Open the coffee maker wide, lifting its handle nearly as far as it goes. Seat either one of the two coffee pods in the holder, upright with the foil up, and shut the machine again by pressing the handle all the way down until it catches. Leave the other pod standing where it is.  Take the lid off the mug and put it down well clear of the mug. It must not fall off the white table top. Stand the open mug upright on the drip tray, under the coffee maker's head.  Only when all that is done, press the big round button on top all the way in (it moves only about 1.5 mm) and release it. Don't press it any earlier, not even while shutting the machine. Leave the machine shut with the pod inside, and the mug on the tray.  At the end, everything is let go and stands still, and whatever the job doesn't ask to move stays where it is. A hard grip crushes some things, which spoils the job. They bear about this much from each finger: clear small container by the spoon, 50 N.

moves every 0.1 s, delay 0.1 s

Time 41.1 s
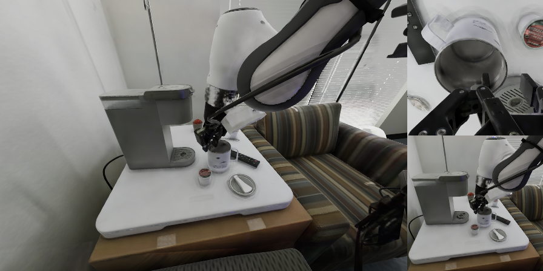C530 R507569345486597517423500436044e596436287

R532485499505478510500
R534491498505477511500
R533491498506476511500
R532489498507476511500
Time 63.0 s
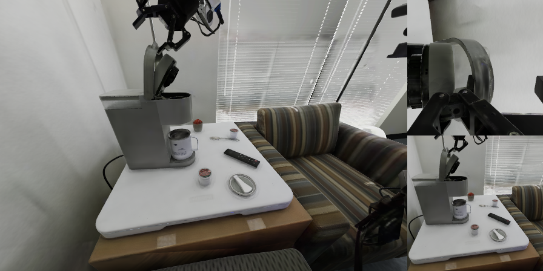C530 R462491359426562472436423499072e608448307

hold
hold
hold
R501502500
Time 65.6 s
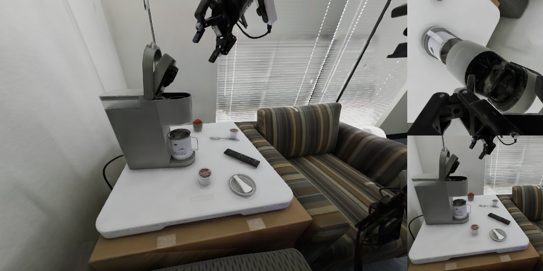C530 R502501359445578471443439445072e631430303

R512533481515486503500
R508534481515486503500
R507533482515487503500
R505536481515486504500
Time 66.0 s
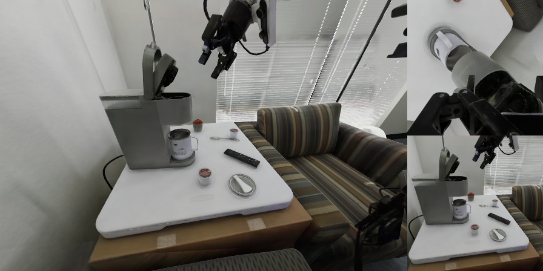C530 R505512354447580473453446430072e633430302

R504538481515485504500
R503537482515486504500
R501540483514486505500
R500542483514485505500
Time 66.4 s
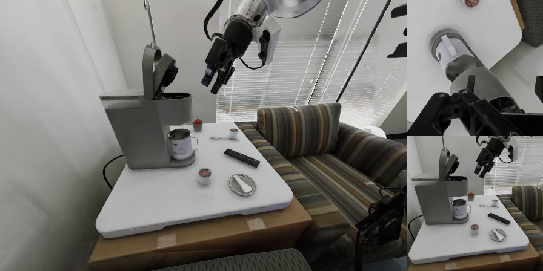C530 R506524349449583477464455418072e633430303

R499541484514485505500
R497542484514485505500
R496543484514485506500
R496540485514486506500
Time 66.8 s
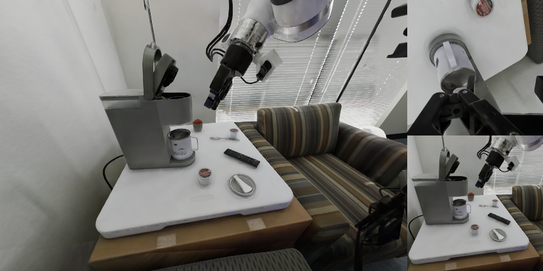C530 R506537344449584479477464410072e632433305

R496542485514485506500
R496542484514485505500
R496540485514486505500
R496541484514486505500
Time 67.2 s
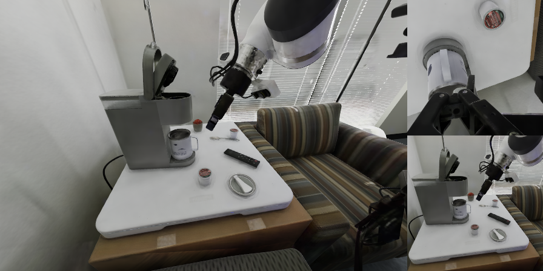C530 R505550339449584482491475404072e630438309

R496540485514485505500
R496537486513486505500
R496526490510489505500
R496521492509491505500
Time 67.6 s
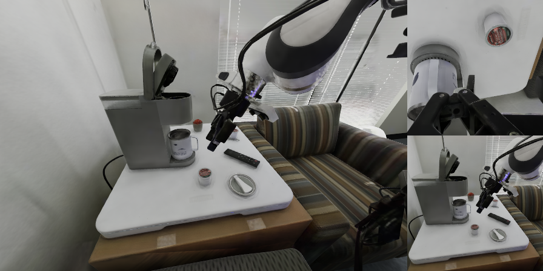C530 R505562334449585485505485401072e626443311

R497518494508492504500
R498516495508493504500
R497514494507493503500
R497512495507494503500
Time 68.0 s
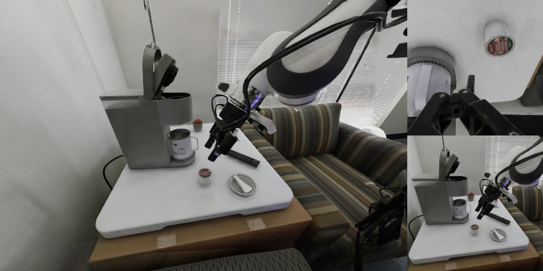C530 R504569332448585486512491401072e623446313

R497509496506495503500
R498508497506495503500
R498507497505495503500
R498507497505495503500
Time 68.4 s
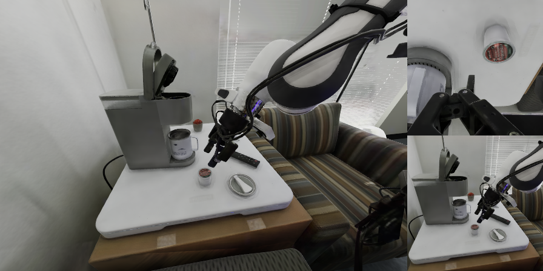C530 R504572330448585487516495401072e622448314

R498506497505496503500
R498504498504497503500
R498501499503498503500
R498499500503498503500
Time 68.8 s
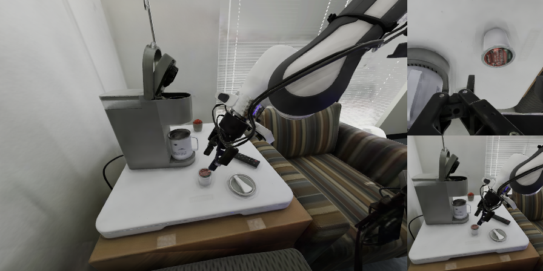C530 R504575329448585488518497402072e621449314

R499498501503498502500
R499498501503498502500
R499498501503499502500
R499498500502499502500
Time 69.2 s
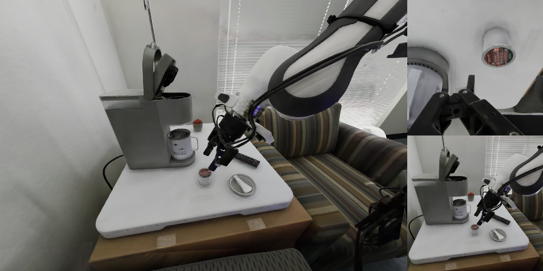C530 R504574330447584488519498402072e621450314

hold
hold
hold
hold
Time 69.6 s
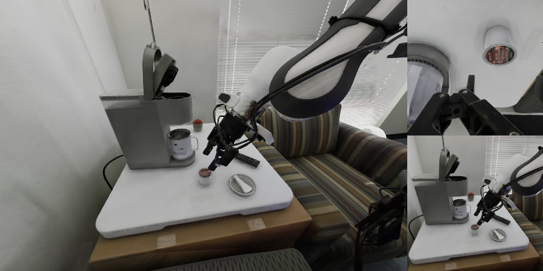C530 R503574330446584489520500402072e621450314

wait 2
R498511499
R496520499
R494526499
R492526500
R490523502
